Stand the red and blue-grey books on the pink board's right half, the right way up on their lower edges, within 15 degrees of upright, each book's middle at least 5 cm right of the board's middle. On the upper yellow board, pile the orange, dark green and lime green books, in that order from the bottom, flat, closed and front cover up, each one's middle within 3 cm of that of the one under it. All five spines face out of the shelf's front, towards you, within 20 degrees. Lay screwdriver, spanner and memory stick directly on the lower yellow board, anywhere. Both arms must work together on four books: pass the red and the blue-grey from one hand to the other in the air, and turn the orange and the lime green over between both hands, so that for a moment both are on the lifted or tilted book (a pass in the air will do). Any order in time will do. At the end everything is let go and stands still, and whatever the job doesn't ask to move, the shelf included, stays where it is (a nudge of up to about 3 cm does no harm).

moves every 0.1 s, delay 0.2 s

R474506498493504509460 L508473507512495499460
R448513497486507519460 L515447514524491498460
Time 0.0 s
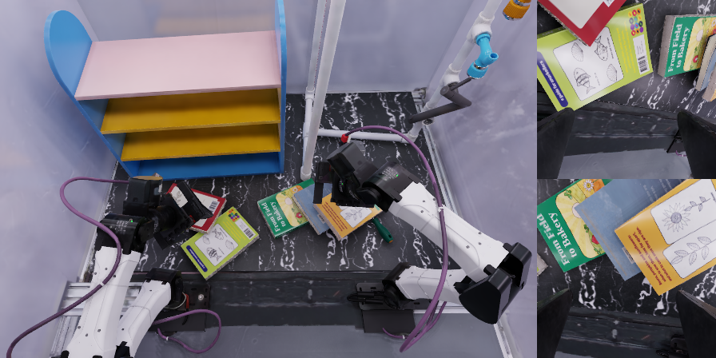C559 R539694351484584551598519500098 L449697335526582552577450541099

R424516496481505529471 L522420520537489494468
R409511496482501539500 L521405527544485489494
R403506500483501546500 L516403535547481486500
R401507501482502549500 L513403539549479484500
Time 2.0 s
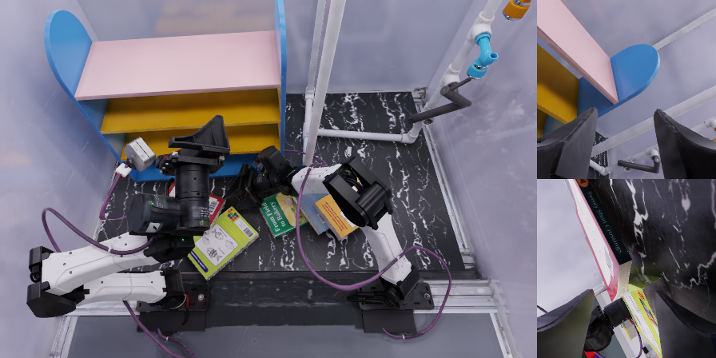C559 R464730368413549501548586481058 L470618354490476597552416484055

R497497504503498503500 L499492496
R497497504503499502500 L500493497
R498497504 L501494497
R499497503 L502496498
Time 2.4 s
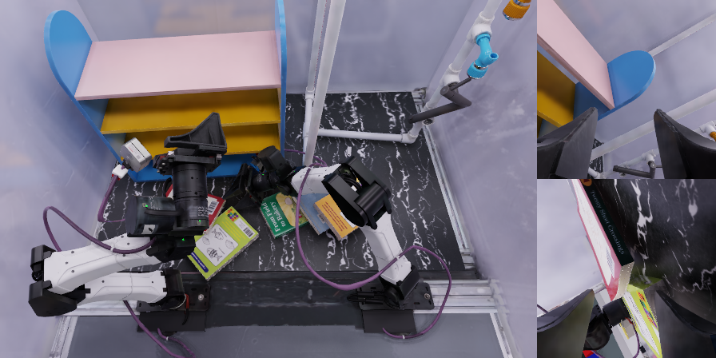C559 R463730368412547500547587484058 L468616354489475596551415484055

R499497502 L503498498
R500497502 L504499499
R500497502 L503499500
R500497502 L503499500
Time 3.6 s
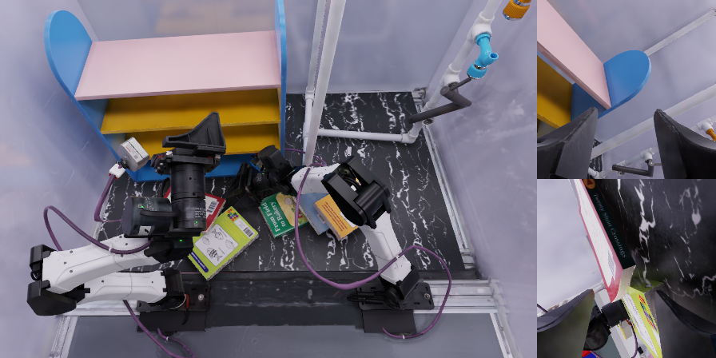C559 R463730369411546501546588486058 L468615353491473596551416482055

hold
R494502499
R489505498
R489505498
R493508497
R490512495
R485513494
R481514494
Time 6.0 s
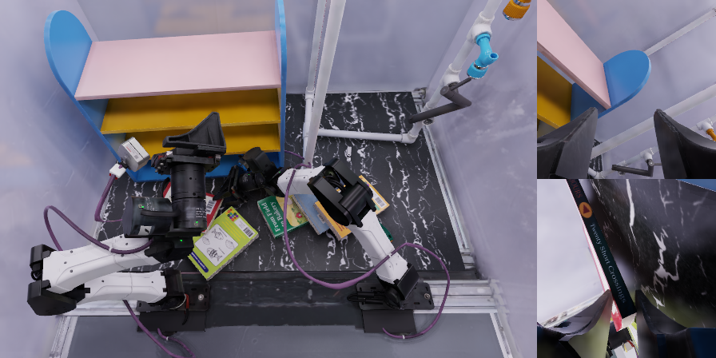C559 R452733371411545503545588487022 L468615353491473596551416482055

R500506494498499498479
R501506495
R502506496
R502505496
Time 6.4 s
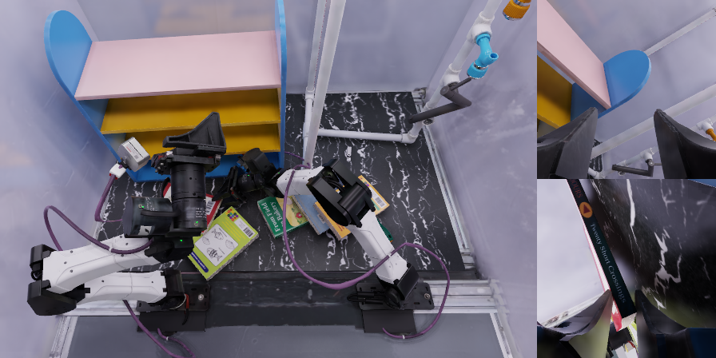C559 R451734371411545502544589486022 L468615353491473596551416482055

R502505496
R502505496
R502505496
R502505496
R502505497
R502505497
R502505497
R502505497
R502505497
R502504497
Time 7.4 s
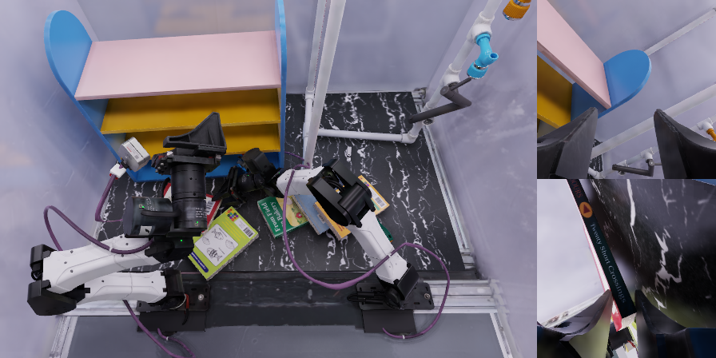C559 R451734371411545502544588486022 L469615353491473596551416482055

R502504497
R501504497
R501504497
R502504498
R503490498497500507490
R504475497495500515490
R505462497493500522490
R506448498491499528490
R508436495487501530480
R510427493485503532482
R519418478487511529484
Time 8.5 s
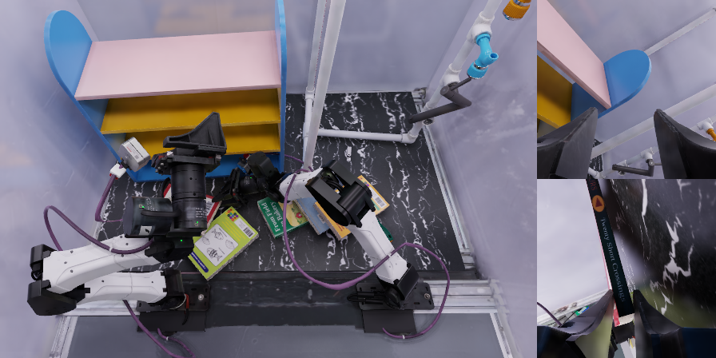C559 R451731369406533501533593484018 L469615353491473596551416482055

R527410465488518525486
R530399463501520521487
R525384474518520521487
R519378496534518523490
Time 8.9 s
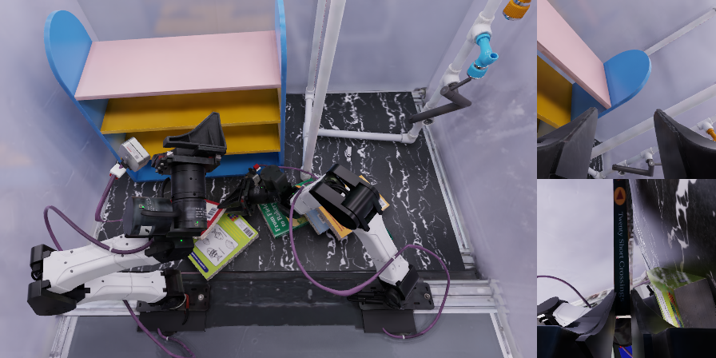C559 R459724353403525506522592467014 L469615353491473596551416482055

R518375512544517524490
R518380521548517523490
R520390521549516520490
R522396520549515518490
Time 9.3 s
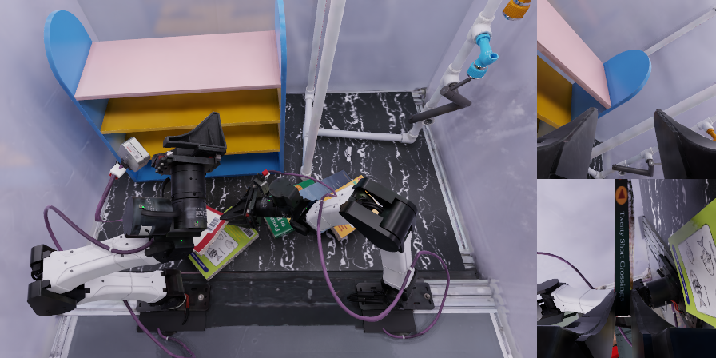C559 R463706346403519518517598490014 L469615353491473596551416482055

R523397517550514518490
R524396515550515519490
R527394515550516519490
R529392516550517520490
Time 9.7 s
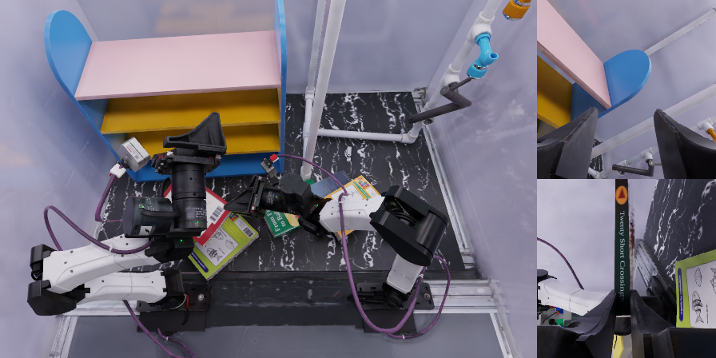C559 R468694348405512529520595526014 L469615353491473596551416482055

R532390517550518521490
R535390517549520521490
R538391516549521521490
R541390514548523522490
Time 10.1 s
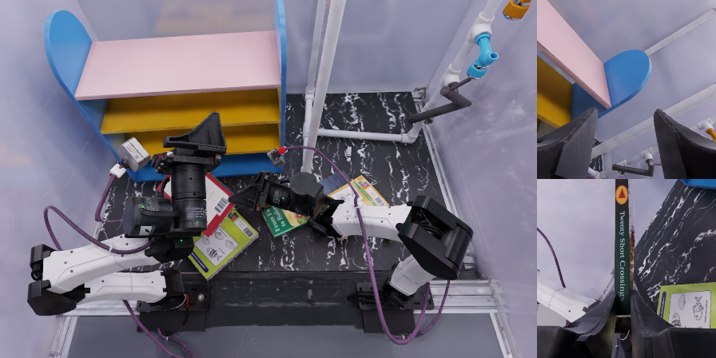C559 R473683350407502538525578557014 L469615353491473596551416482055

R544388514548524523490
R548388513548525523490
R551386512548526524490
R554387511548527524490
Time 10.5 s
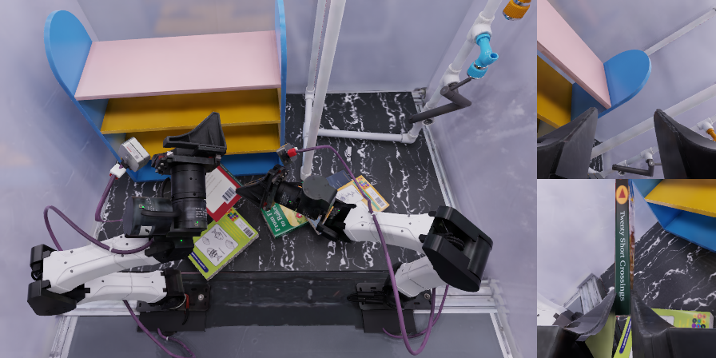C559 R479674352412493547537552577014 L469615353491473596551416482055

R555387509547528524490
R557392507546529522490
R558395505544530520490
R559400503543530518490
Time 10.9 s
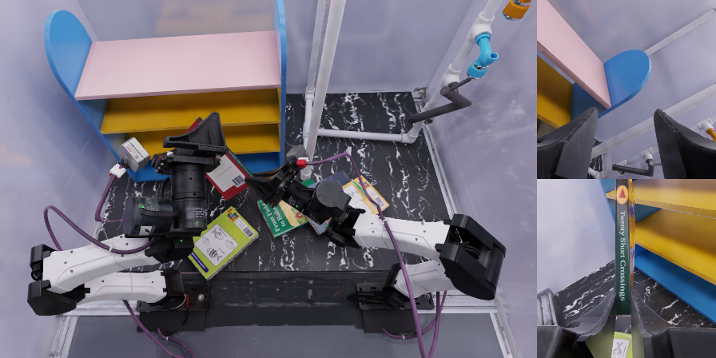C559 R485664354419480555551520583013 L469615353491473596551416482055

R559404502541531516490
R556411501540530514490
R554417499538530511490
R551422498536529508490
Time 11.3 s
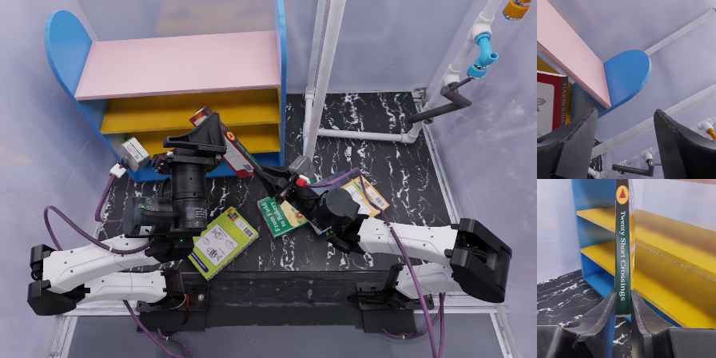C559 R490658355425471560565490576013 L469615353491473596551416482055

R549425497535528506490
R545429497534527505490
R542430496533526504490
R538432495532524502490
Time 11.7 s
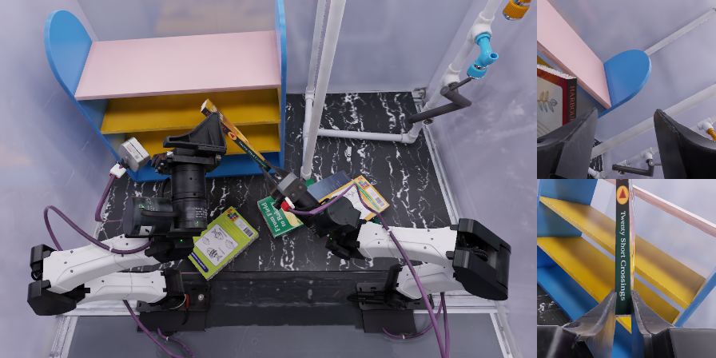C559 R493654354430468564571453553013 L469615353491473596551416482055

R534436495530523501490
R529438495530522499490
R526438494529521499490
R525436494527519501490
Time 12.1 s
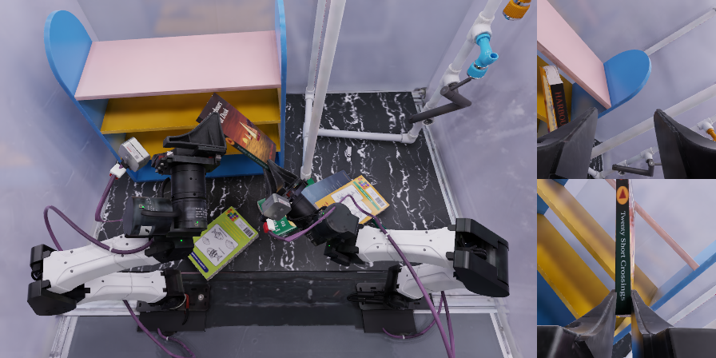C559 R494653352432469566560425527013 L469615353491473596551416482055

R525433495525517504490
R527432497521514510490
R527435499517512514490
R528438501512509519490
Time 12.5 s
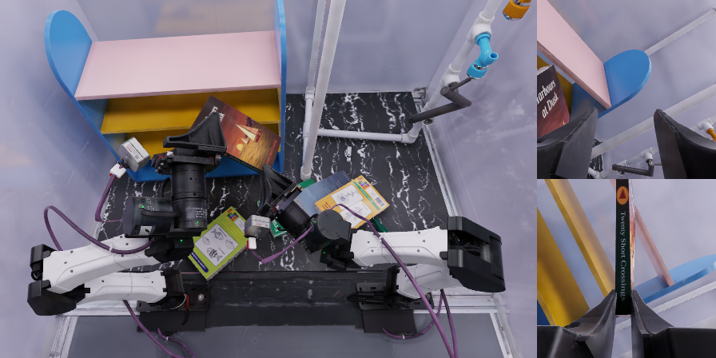C559 R491652349430472566543410506013 L469615353491473596551416482055

R529439503509507522490
R530439504506505526490
R531438504505504527490
R530439503504503528490
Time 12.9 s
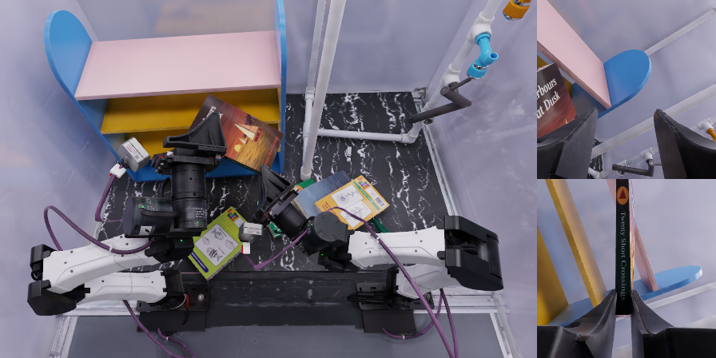C559 R491652348431473567533406496013 L469615353491473596551416482055

R530439503504503529490
R529441502504502528490
R528449500504501526490
R526458499504501523490
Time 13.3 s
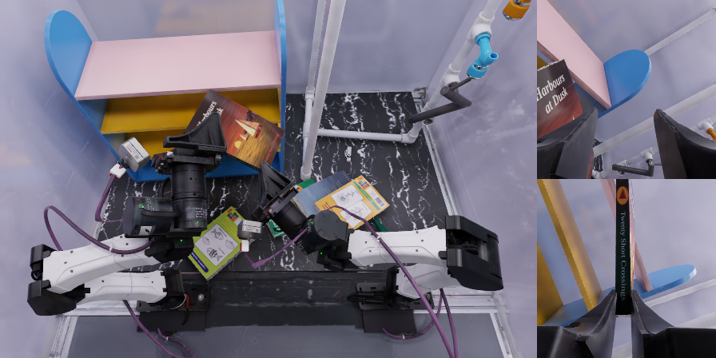C559 R491647348433469567537407494013 L469615353491473596551416482055

R522467499503501519490
R515476498503500515490
R509484498502499511490
R506488498502499508490
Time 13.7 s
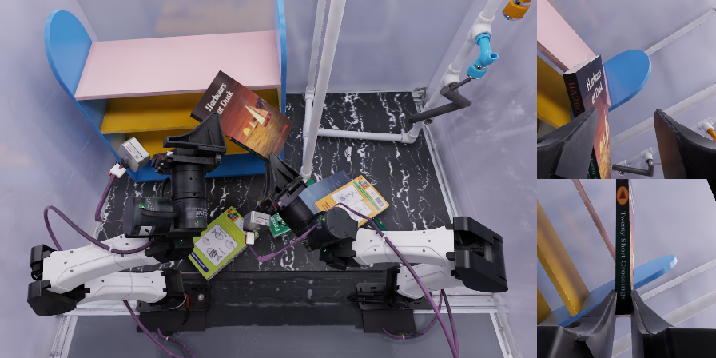C559 R496640348438460568547412492013 L469615353491473596551416482055

R504492498502499506490
R502495498501499504490
R500498499
R498502499
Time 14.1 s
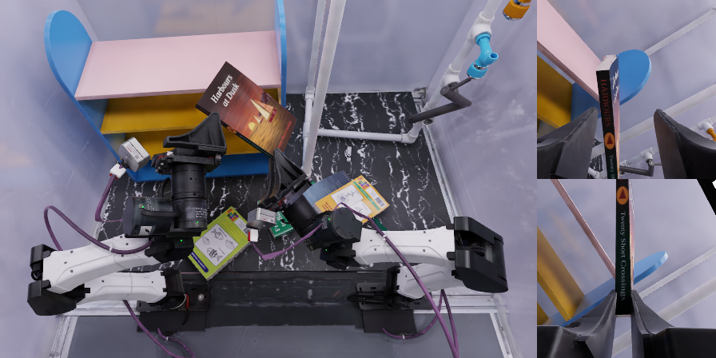C559 R498636348442454567555417491013 L469615353491473596551416482055

R497504500
R496504500
R496504500
R496504500
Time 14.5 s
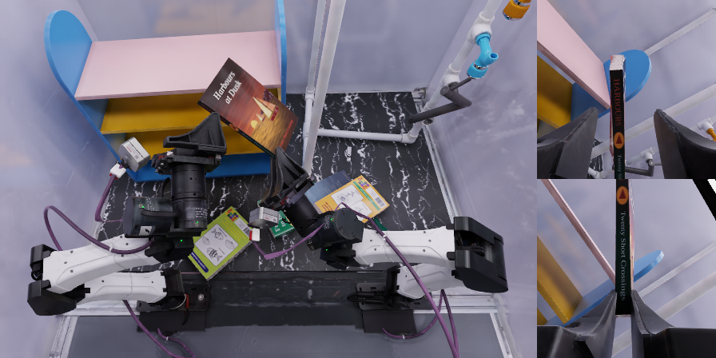C559 R499635348443453567557418491013 L469615353491473596551416482055

R496504500
R496504500
R497504500
R497504500
R497504500
R497504500
R498504500
R498503500
R499502500
hold
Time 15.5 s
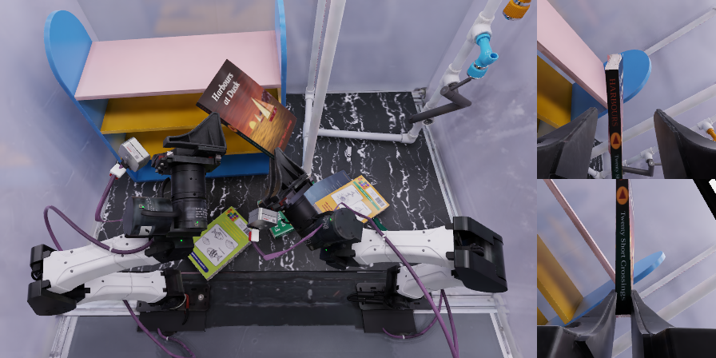C559 R498636348442453567556417491013 L469615353491473596551416482055

hold
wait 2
L502502509499495500500
L503505517498489499500
L505506523498489500500
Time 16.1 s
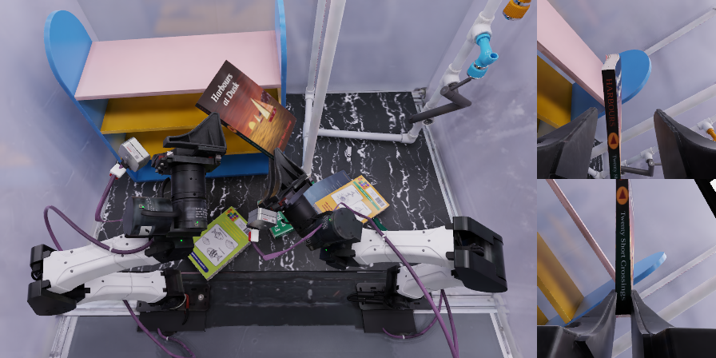C559 R498636348441454567555417491013 L469615353491473596551416482055

L503504524498491500500
L495496519500494497500
L488488510501497494500
L491486508502499494500
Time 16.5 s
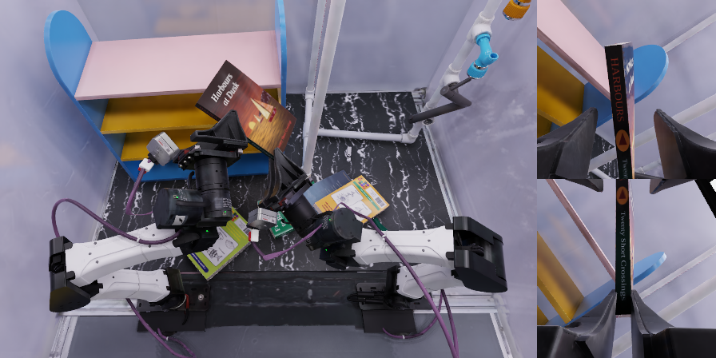C559 R498636348441454567555417491013 L475621360485476596558419489055

L495489507502500496500
L497490509502500497500
L498489509503501497500
L500488509503501497500
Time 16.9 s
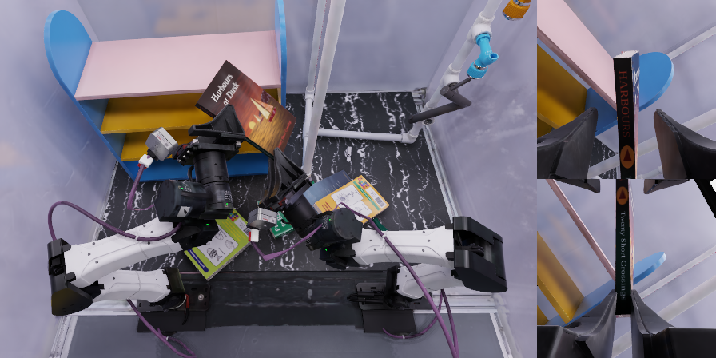C559 R498636348441454567555417491013 L473621363481478596556417492055

L502489510503502498500
L502489507503502498500
L500489504503502499500
L499488502503502498460
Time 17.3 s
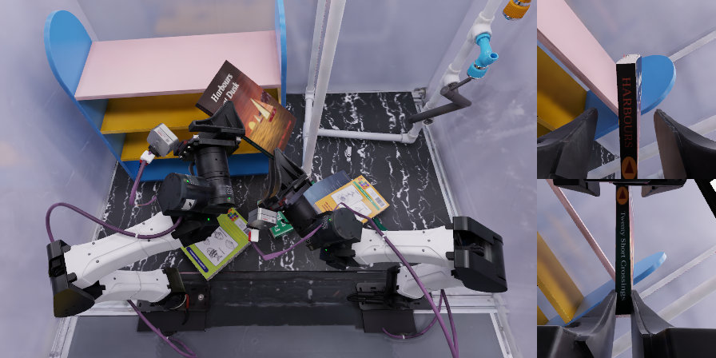C559 R498636348441454567555417491013 L473622365480478595555417492055

L498488501503501498460
L497487501503501498460
L496488501503500498482
L496489501503500499485
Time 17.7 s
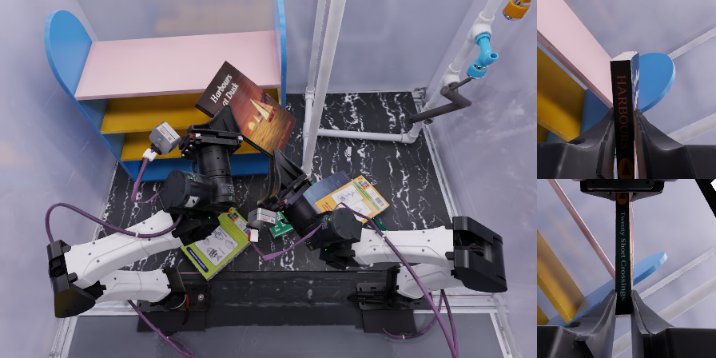C559 R498637348441454567555417492013 L474622366482477596554417491015

L495491501502499499486
L494493500501499499486
L493493500
R500502501 L493494500
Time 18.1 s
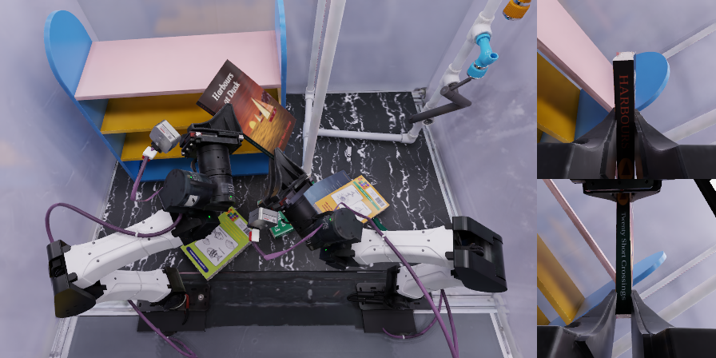C559 R498636348442453566557418492013 L475620366483476596554417489014

R500502501 L493495500
R499502501 L492496500501498498490
R499503500 L492496499501498497490
R499503501 L492496499501498497490
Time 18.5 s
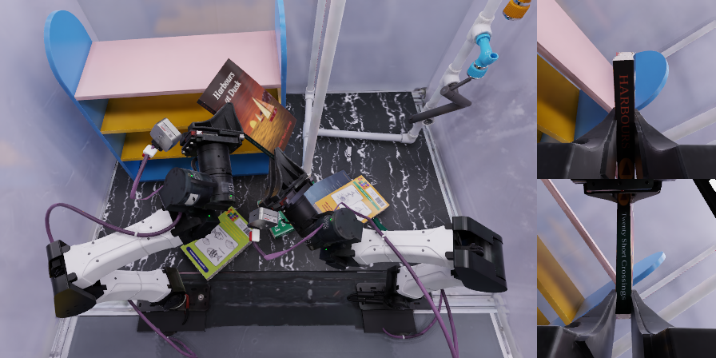C559 R498636348442453566557418492013 L476620366484476596555418488014

R500503501 L492496499500498497490
R500503501 L492496499500498497490
R499503501 L492496499500498497490
R499503500500501497535 L492496499500498497490
R500503501500501497535 L492496499500498497490
R500503501500501498531 L493497499500498497490
R500503502 L500498496
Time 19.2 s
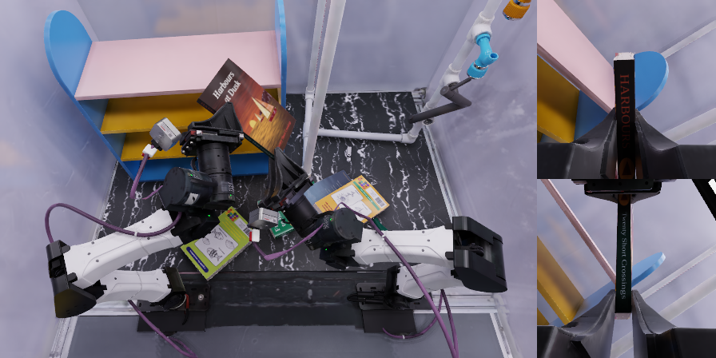C559 R498635348442453566557418491030 L474619367483476595556418489014

R499503501 L504499495501502498490
R499503501 L505500496501502498490
R499503501 L505500497
R500503501 L505501498
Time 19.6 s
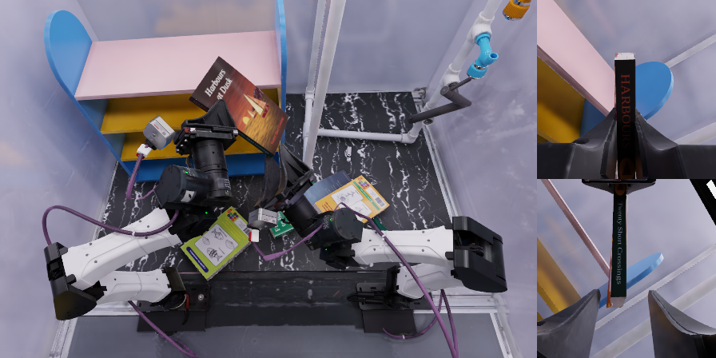C559 R498635348442453566556418490047 L472619367479476595555417491014

R500503501 L504502499
R511511489 L503502500
R522520477 L503503500
R534532469496502497522 L502504501
